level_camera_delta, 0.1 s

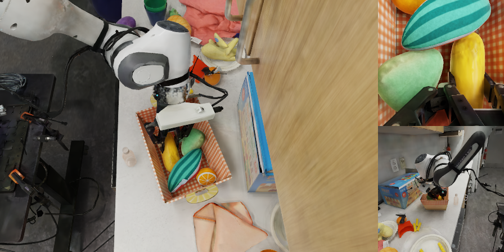R -56 806 354, -6 91 -42, -92 -21 -32, 37. Camera 848, 0 89 46, 100 0 0

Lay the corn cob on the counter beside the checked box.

R491455503502499495463
